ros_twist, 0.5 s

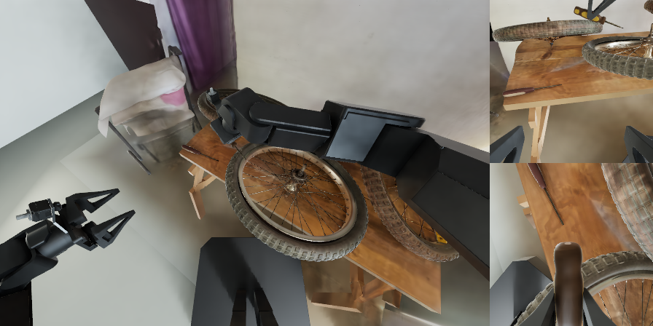R 536 80 239, 30 26 -92, 65 -76 -1, 19. L 324 333 238, 71 -64 -29, -67 -74 1, 79. Base. Camera 218 24 619, 50 0 -87, 0 -100 0

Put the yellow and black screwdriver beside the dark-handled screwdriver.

right_twist: {linear: {x: 0.000, y: 0.000, z: 0.000}, angular: {x: 0.00, y: 0.00, z: 0.00}}
right_gripper: {position: 0.000}
left_twist: {linear: {x: 0.000, y: 0.000, z: 0.000}, angular: {x: 0.00, y: 0.00, z: 0.00}}
left_gripper: {position: 0.080}
cmd_vel: {linear: {x: 0.003, y: -0.018}, angular: {z: 0.099}}
